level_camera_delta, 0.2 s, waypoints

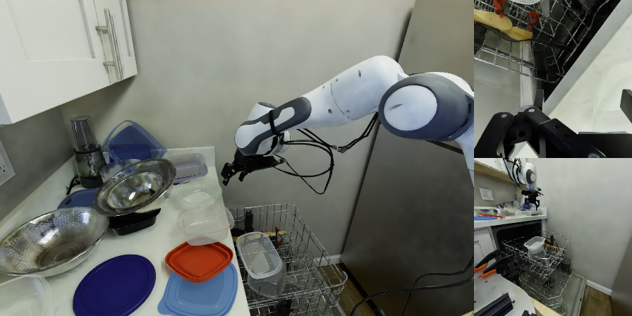R -8 473 801, -32 94 15, -74 -15 -65, 79. Camera 551, 1 42 91, 100 -2 0

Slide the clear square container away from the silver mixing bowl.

R470475506499501496499
